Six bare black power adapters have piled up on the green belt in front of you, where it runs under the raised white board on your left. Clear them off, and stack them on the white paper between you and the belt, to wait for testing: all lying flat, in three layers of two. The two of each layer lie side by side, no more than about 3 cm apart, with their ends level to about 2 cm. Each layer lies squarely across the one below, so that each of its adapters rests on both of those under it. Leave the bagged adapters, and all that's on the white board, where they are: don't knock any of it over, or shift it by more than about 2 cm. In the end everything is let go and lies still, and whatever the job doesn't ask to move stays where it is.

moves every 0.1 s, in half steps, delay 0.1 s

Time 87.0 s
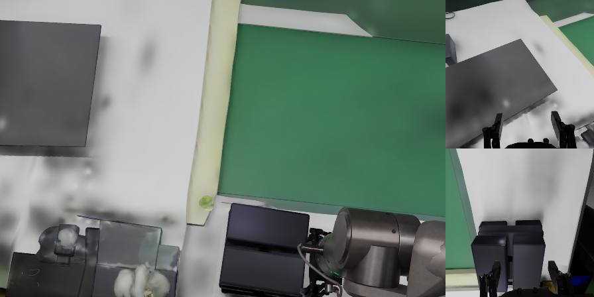C572 R533712270487599501487499401068e602603247 L403684312540558571588498452070e390683195

R509492505
hold
hold
hold
hold
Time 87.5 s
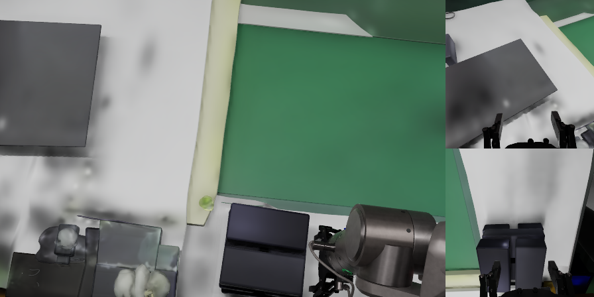C572 R535711271487599501486500401068e605602245 L403684312540558571588498452070e390683195

hold
hold
hold
hold
hold
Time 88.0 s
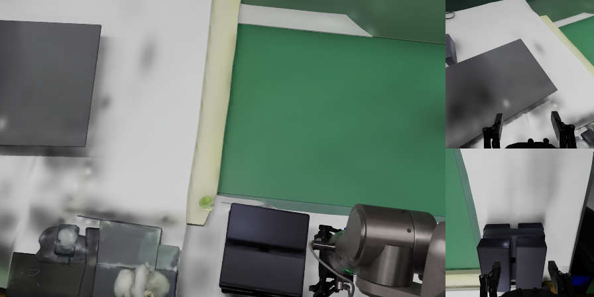C572 R535710271487599502486500401068e605601244 L403684312540558571588498452070e390683195

hold
hold
hold
hold
hold
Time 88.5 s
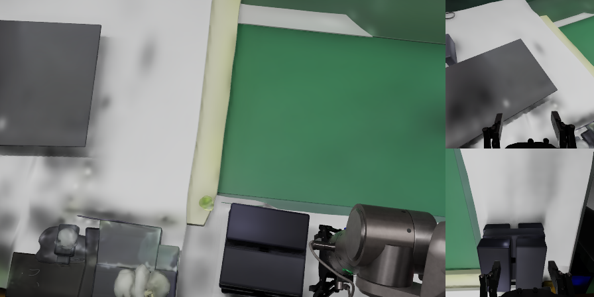C572 R535710271487599502486500401068e605601244 L403684312540558571588498452070e390683195

done
